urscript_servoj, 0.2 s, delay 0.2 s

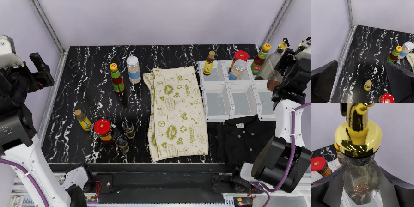R joints -27 76 58 13 0 0, 399 -503 296, 89 -44 -9, -45 -90 0, 57. L joints 25 57 100 -55 13 3, 230 380 462, 96 21 -20, 22 -98 1, 86. Camera -177 6 953, 51 2 -86, 0 -100 -2
servoj([-0.4673, 1.3210, 1.0045, 0.2197, -0.0032, -0.0002]) # right
rq_move(85) # right
servoj([0.4369, 0.9885, 1.7470, -0.9677, 0.2314, 0.0477]) # left
rq_move(0) # left

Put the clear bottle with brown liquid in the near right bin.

servoj([-0.4700, 1.3332, 0.9718, 0.2467, -0.0011, -0.0032]) # right
rq_move(205) # right
